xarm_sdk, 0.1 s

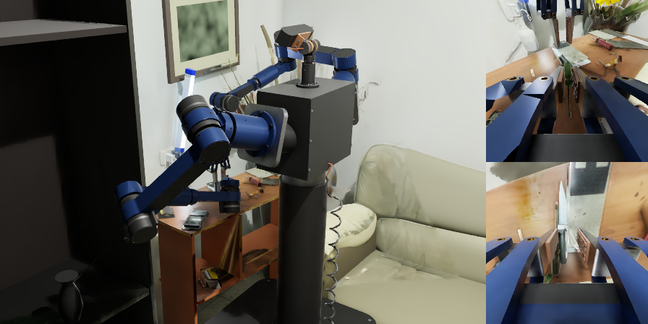R 406 -133 60, -1 0 -100, -32 -95 0, 28. L 308 -39 64, 59 -66 -47, -75 -66 1, 11. Camera -809 1382 844, 55 -76 -34, -81 -59 0
right.set_servo_cartesian([406.4, -133.0, 59.8, 179.8, 0.7, -18.5])
right.set_gripper_position(315)
left.set_servo_cartesian([307.6, -39.0, 64.4, 179.4, -62.0, -47.8])
left.set_gripper_position(119)

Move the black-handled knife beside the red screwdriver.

right.set_servo_cartesian([406.3, -129.6, 59.8, 179.8, 0.7, -18.1])
right.set_gripper_position(337)
left.set_servo_cartesian([307.7, -39.0, 64.5, 179.4, -62.0, -47.8])
left.set_gripper_position(0)
